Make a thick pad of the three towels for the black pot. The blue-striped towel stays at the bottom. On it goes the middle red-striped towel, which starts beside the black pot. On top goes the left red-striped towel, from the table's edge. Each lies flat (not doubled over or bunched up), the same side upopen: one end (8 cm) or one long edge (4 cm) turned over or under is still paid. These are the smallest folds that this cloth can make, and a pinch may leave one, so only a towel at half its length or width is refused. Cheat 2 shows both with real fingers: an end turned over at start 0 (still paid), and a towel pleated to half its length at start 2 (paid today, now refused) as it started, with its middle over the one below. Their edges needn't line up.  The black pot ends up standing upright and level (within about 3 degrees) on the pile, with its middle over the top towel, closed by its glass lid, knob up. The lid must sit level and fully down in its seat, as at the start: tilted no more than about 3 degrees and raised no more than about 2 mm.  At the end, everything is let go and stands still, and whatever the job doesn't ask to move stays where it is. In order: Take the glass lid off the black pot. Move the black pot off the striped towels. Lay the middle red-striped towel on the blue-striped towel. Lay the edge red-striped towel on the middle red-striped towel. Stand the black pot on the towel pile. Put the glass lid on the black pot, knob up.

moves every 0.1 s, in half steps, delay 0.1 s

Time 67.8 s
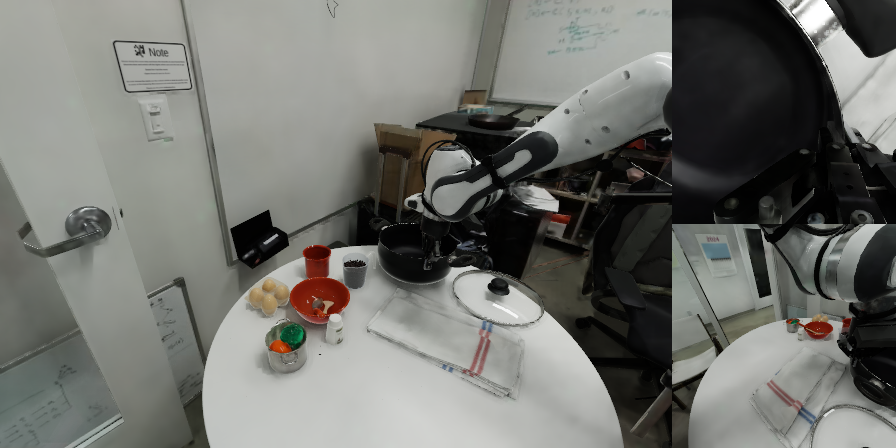C528 R566640440499600503499503400004e625516353

R510404388
R517424379
R523434404503504496497
R527438407505504497497
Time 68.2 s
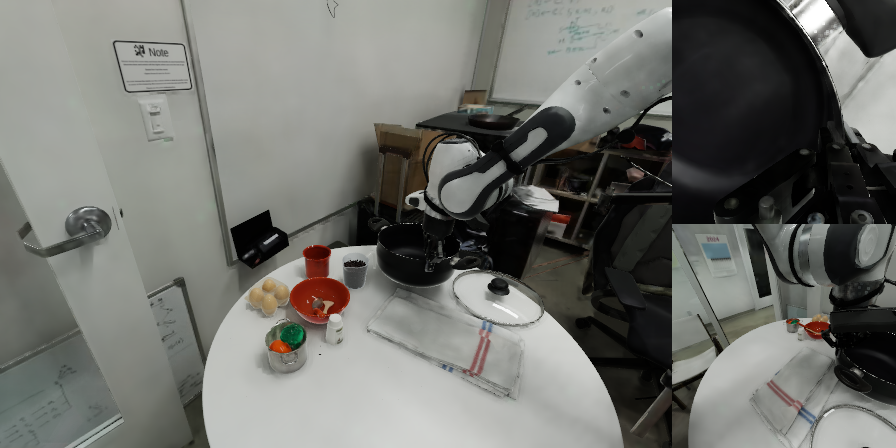C528 R563634427498600501499501400004e624501352

R525436409507504497497
R522436402507502497497
R517434418507502497497
R514432413507502497497
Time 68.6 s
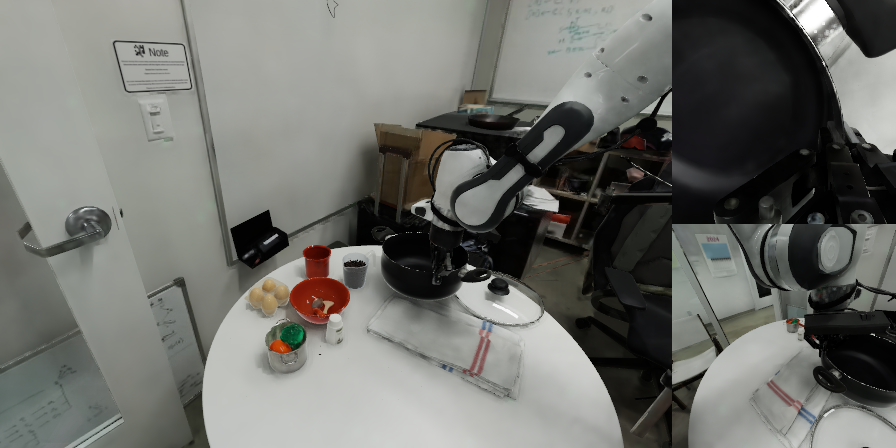C528 R564635414499600500499500400004e623493349

R514432411508502499497
R515432403508502499497
R515434419508502499497
R516434415506502499497
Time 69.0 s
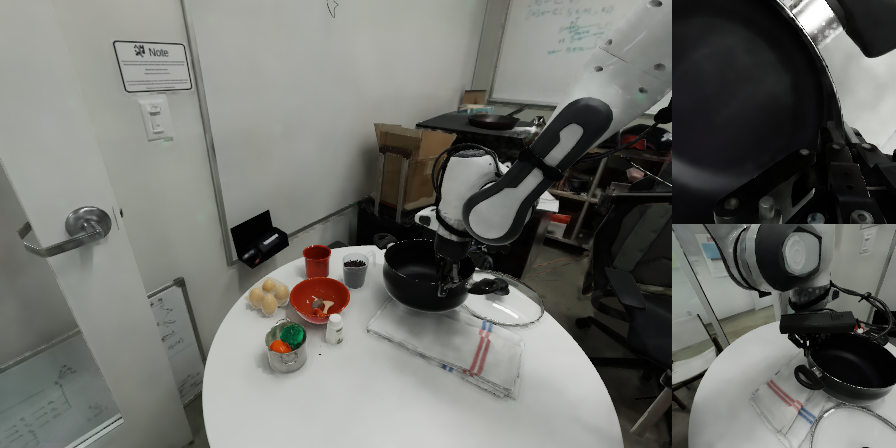C528 R564635402500600501499501400004e621486346

R514432411508504501497
R514434403508504501497
R515434419508502501497
R516434413506502501497
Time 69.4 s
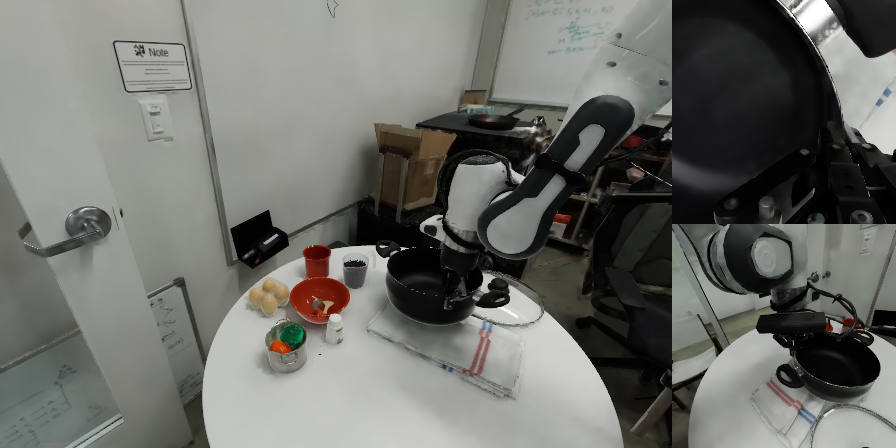C528 R564635391500600501499501400004e619481343

R515434409506502501497
R514434401506502501497
R513436417506502501497
R514446415506502501497
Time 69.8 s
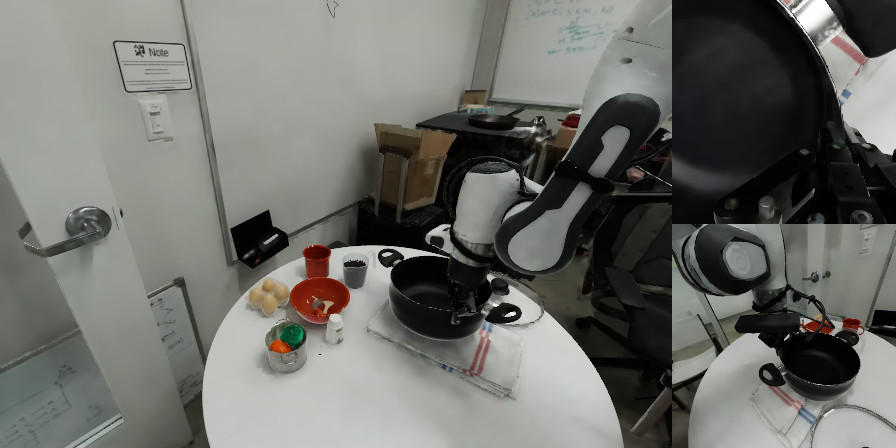C528 R565634379501600501499501400004e616478338

R513456417508502503497
R515464419508504503497
R514478437506504503497
R511484459506504503497
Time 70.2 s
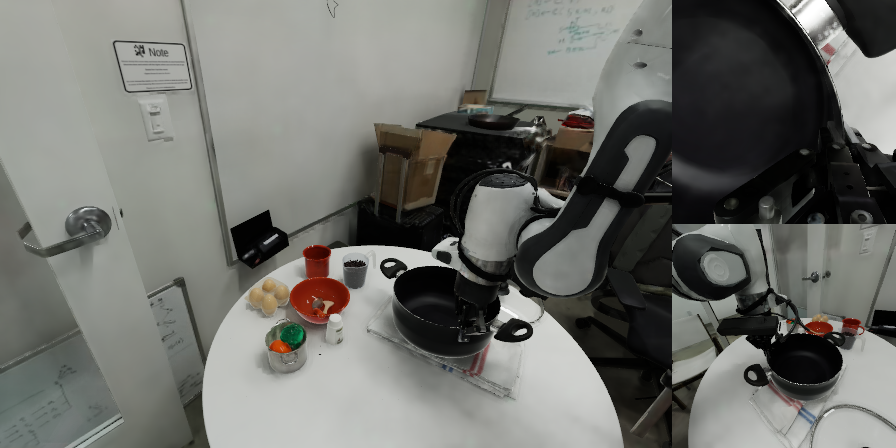C528 R565636368501600502499502400004e612476334

R507488481505502505497
R505488493505502505497
R503488496503502505497
R501488496
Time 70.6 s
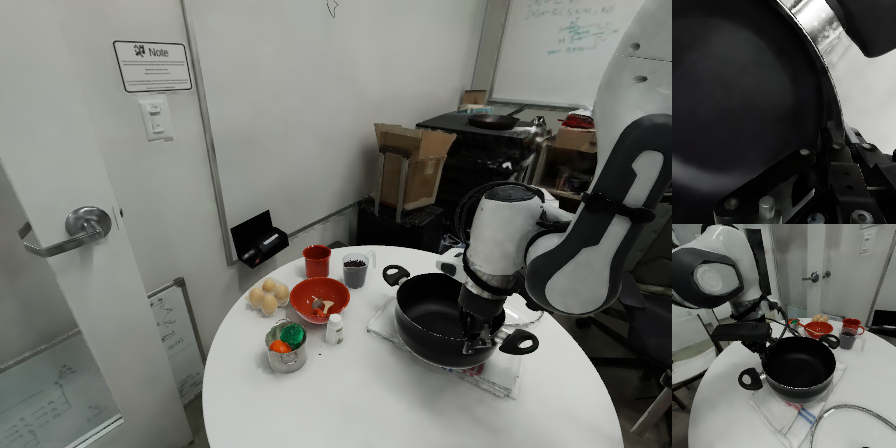C528 R566639365501600502499503400004e610477333

R501486494
R499488494
R501492494
R499492494
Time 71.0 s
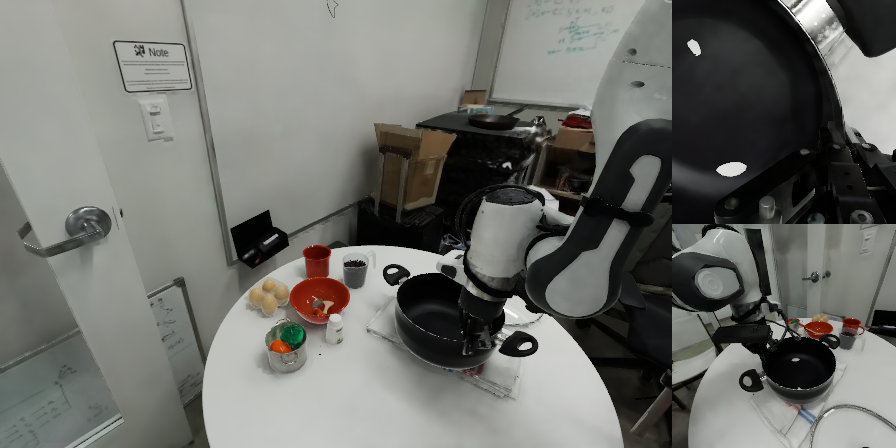C528 R566640365501600503499503400003e609478333

R499496494
R499498494
R501498492
R501496492
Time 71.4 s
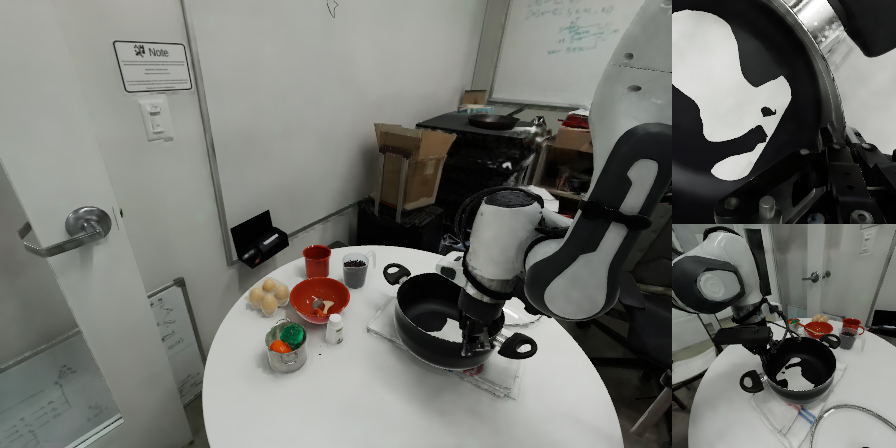C528 R566641365501600503499503400003e609479333

R501494492
R501494494
R501494494
R501494494
R503494492
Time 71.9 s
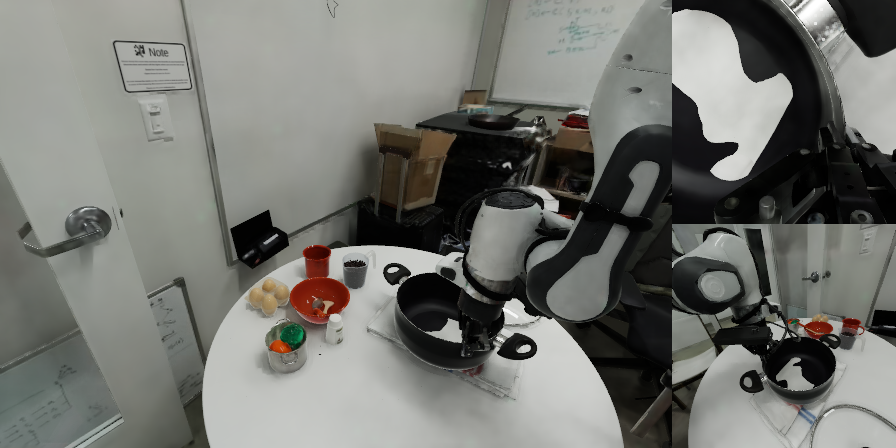C528 R566641365501600503499503400003e609480333

R503494492
R503494492
R503494492
R503494492
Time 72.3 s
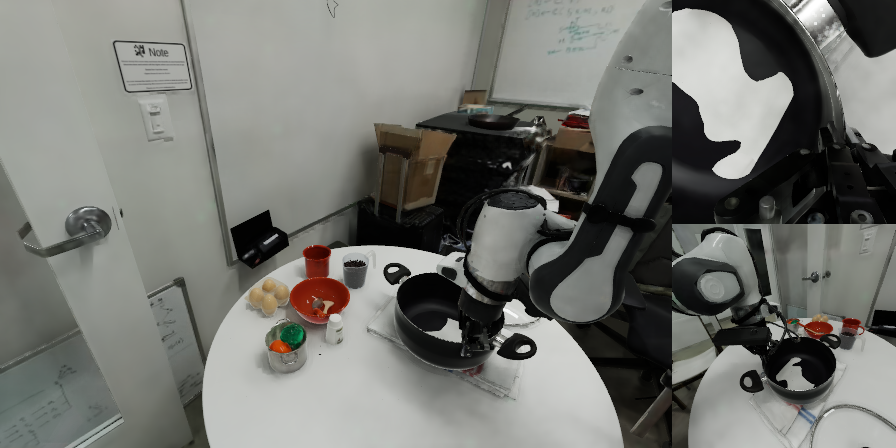C528 R566641365500600504498504400003e609480333

R505494493
R505494493
R505494493
R505494493498500500528
R503494492500500500528
R503494494500500500525
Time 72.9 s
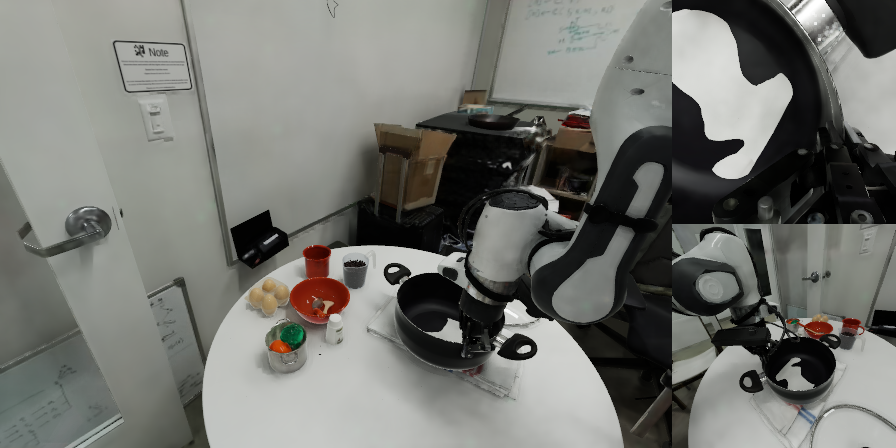C528 R566641365499600504498504400011e609479333

R498494500500500500516
R495496503500500500506
R495498503
hold
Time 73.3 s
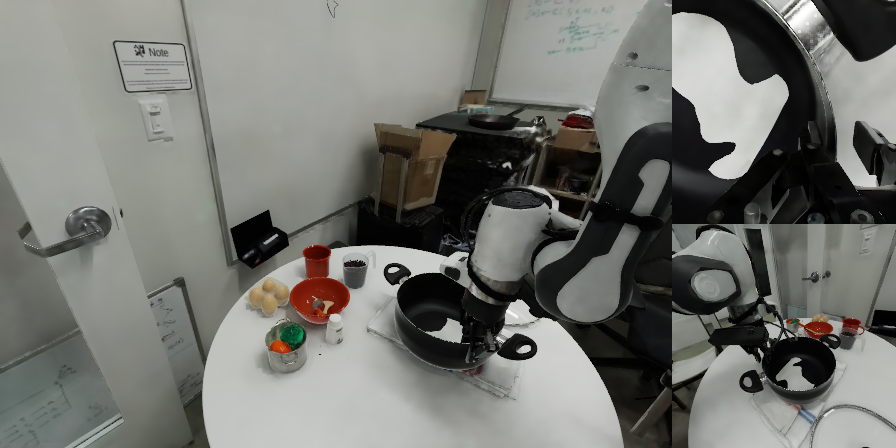C528 R566640364499600504498504400031e609478333

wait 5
R500482502
R500460502
R503422507
R507392507
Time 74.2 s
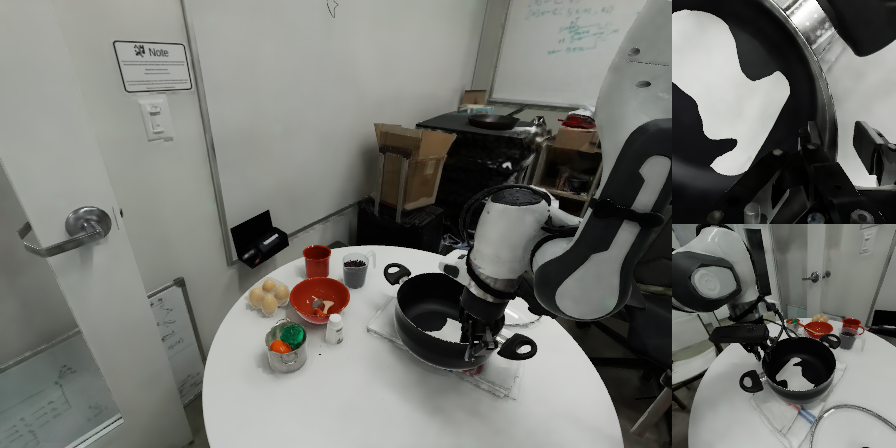C528 R566639365499600504497504400031e610477333

R530404527500500498507
R552428545498498498507
R567458559498496500505
R574484569496496499506
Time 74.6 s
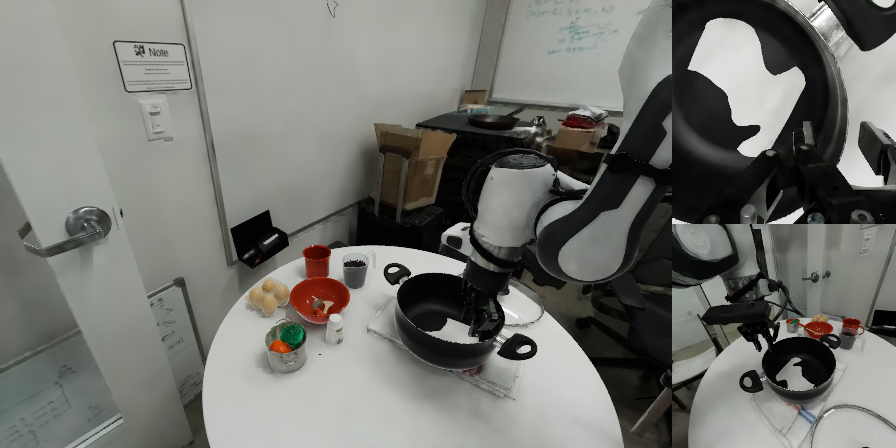C528 R568626370500600505495504400039e617468332

R572498570496494501506
R566502571498494502505
R540502551498494502500
R536504552498494500506
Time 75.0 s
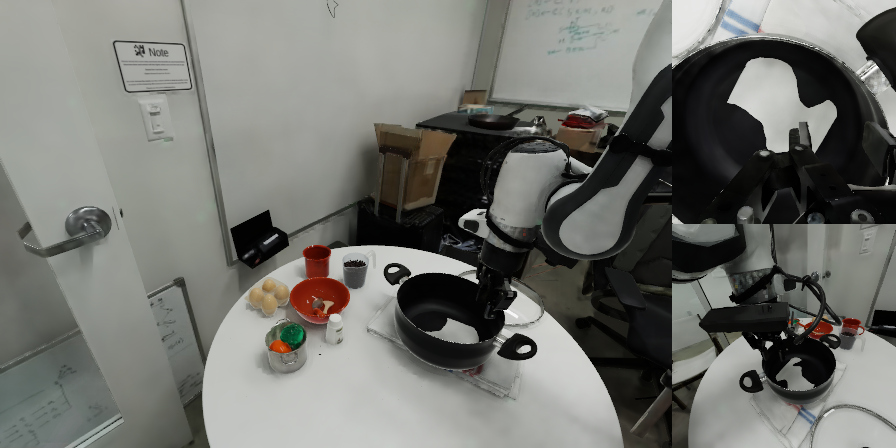C528 R580625381500600503495503400045e625466337

R533506558498492500506
R539508571498492500506
R531510560500494502500
R534514564500494502507
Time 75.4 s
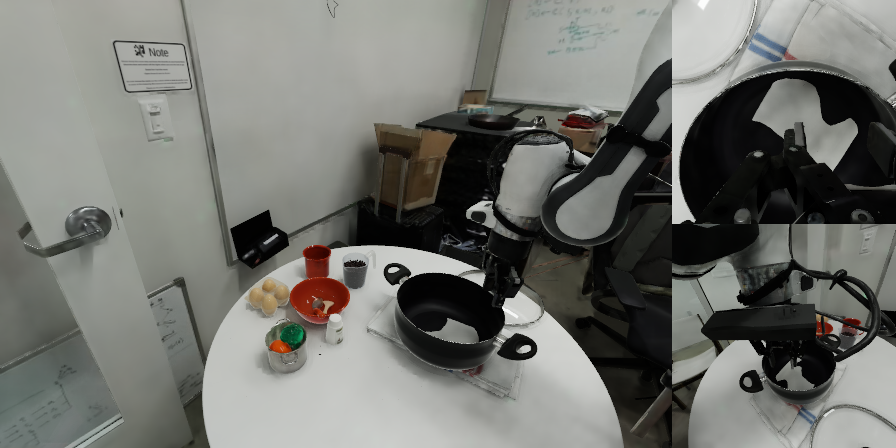C528 R586624389500600503495503400051e630467341

R538518565498494502507
R541520573498494502506
R529520561498494502500
R532520564498494502506
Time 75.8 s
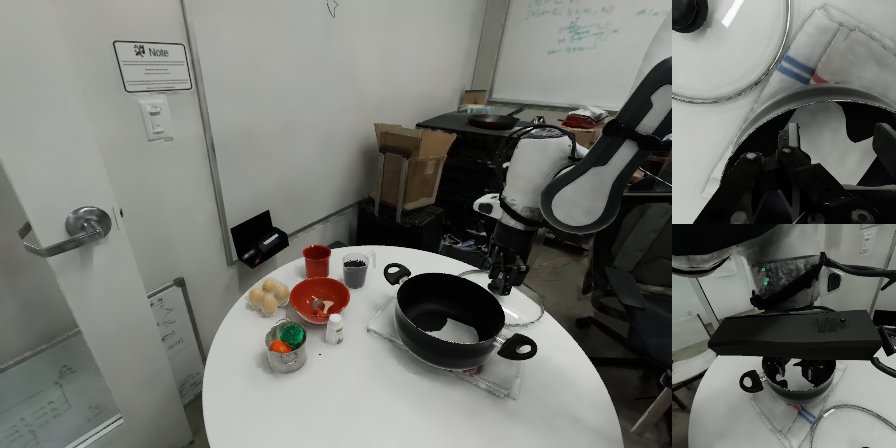C528 R594623398501600503495503400058e636468344

R534522568498494502506
R538522577498494502505
R529522561497494504500
R530522566497494504506
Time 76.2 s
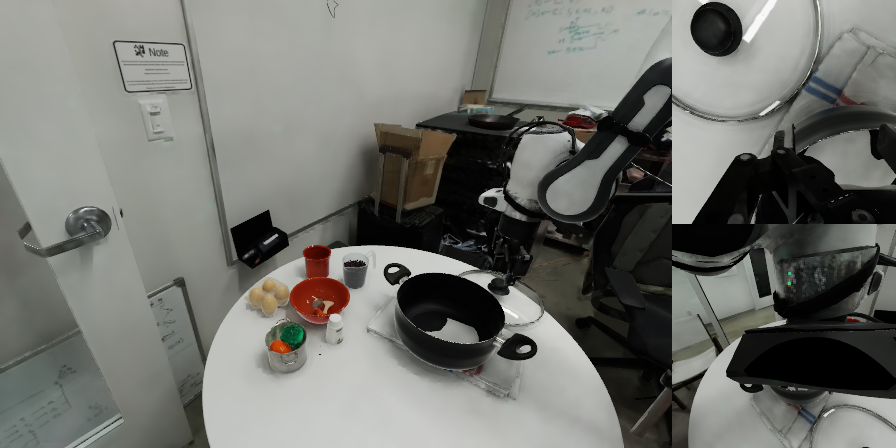C528 R601624407501600502495502400064e641470347

R534524568497494504507
R538522577497494504505
R527522561
R528528563497496504507
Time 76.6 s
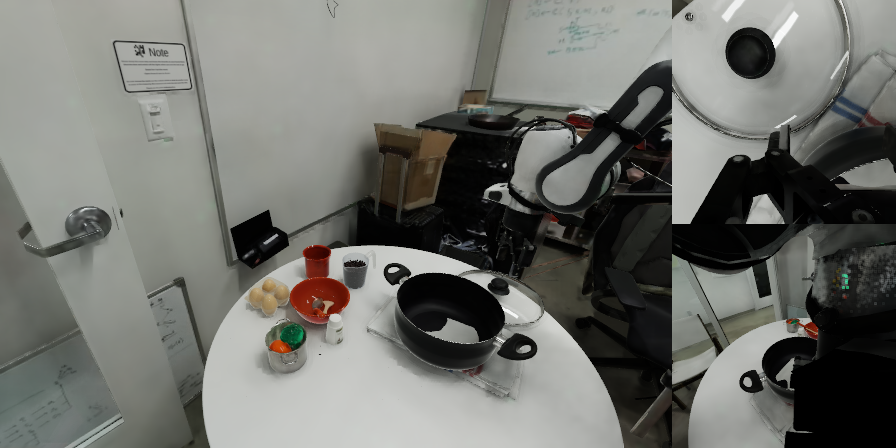C528 R608624416501600502496502400070e646473350

R530532568497496504507
R536536577497496504505
R524534563497496504500
R520554554497496506500
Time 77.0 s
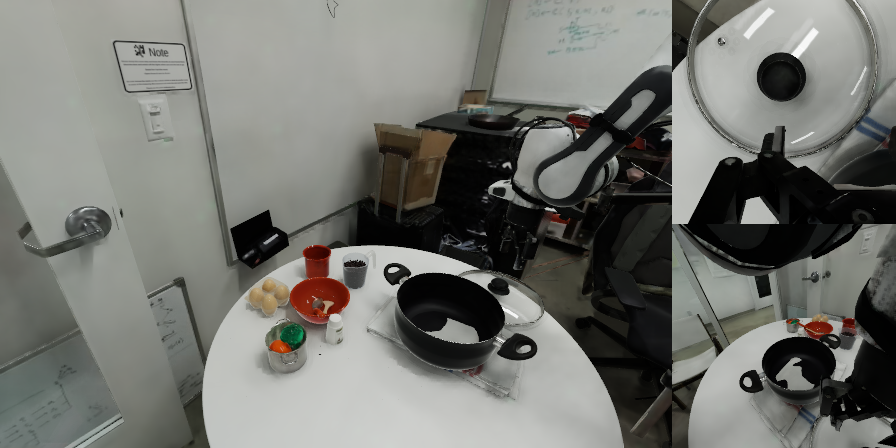C528 R615625425502600502496502400077e649477353

R511568544497496506500
R506578539497496506500
R504576537497496506500
R499562532499496506500
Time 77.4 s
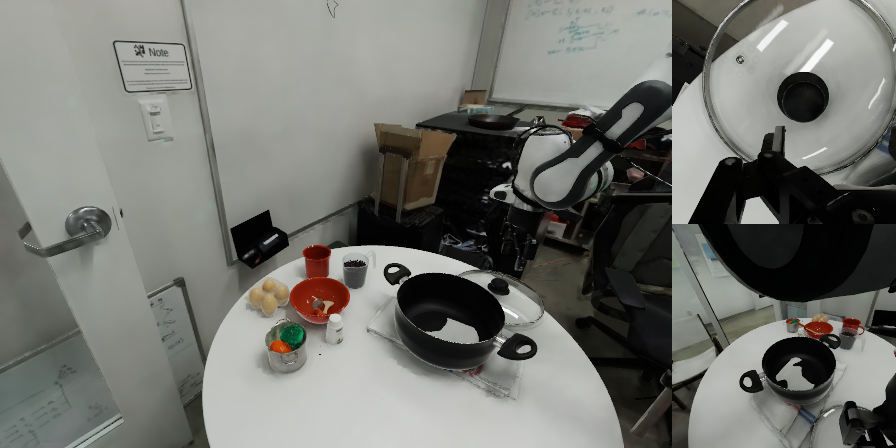C528 R619631430502600501496501400077e652483356

R496556526
R493550519
R490546515
R490544513
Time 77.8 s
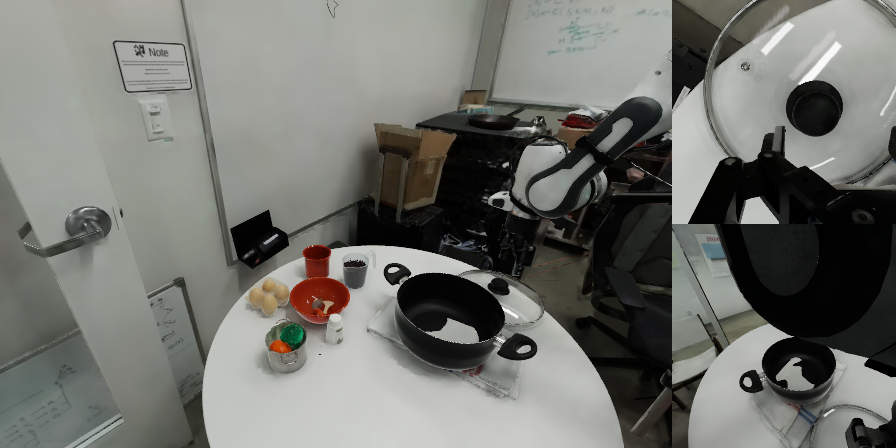C528 R620637433501600501496501400077e652489358

R492542511
R492540511
R492540511
R492538511
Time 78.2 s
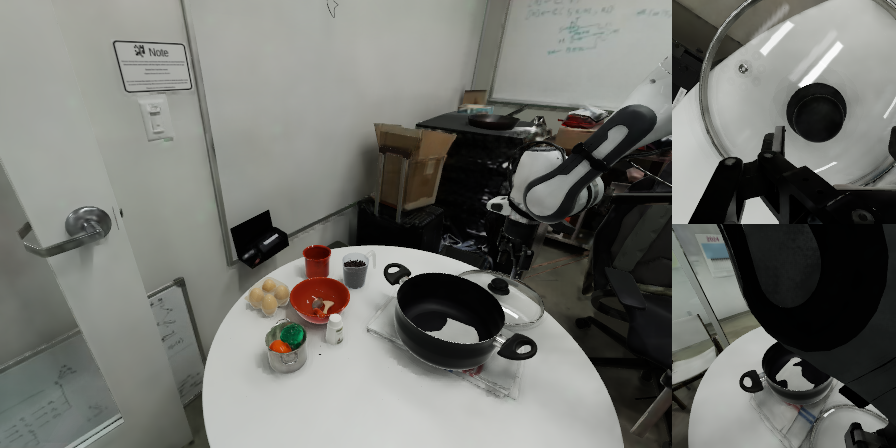C528 R620640433501600500496500400077e652492359

R492534511
R492528511
R492524511
R492520511
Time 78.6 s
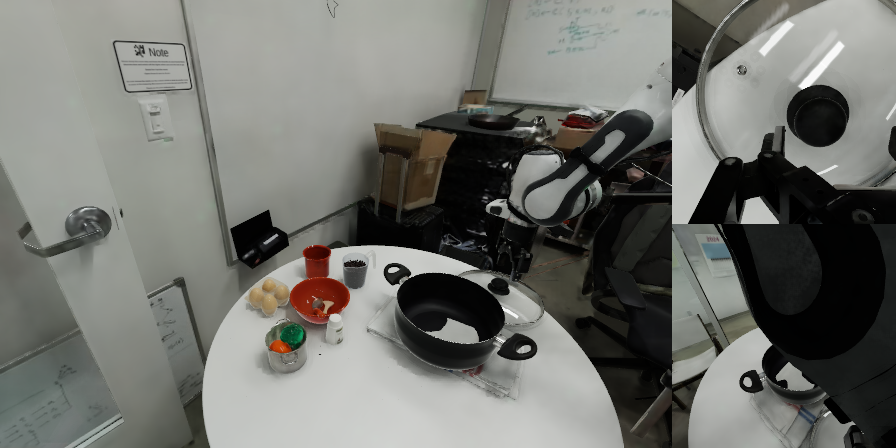C528 R620642433501600500496500400077e652494360

R492520511
R492518509
R493514507
R495510505
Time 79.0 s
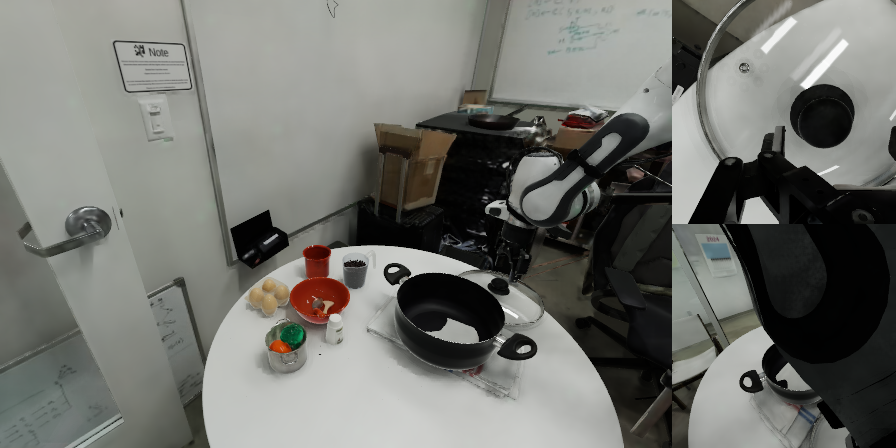C528 R620644434499600500498500400077e652496360

R497504504
hold
R502496500
R504496499
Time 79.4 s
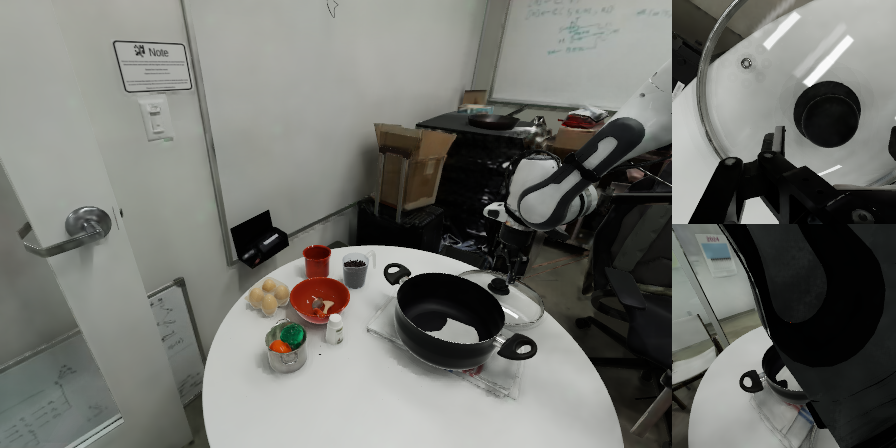C528 R619645434499600501498501400077e652498360

R503496496
R503496496
R503496496
R501496496
R501496496
R501496496
R501508496
R503518496
R503526494
R501526496
R498530498
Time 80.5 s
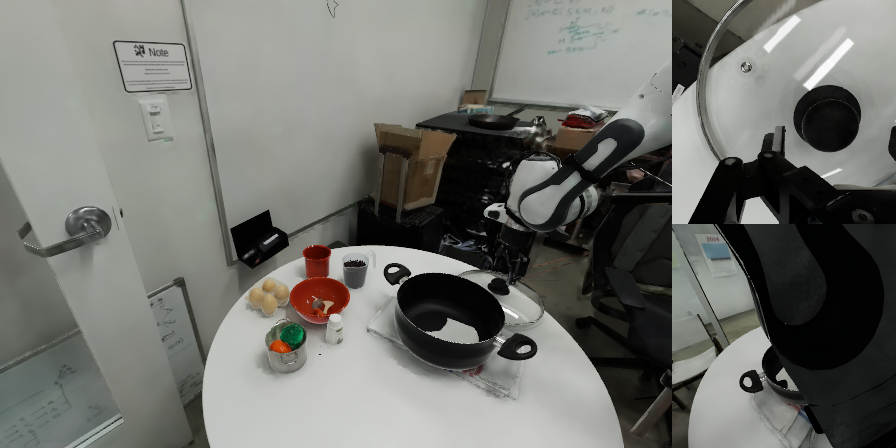C528 R620646434499600500498500400077e651498360

R498530502
R497530504
R497532508
R496528510
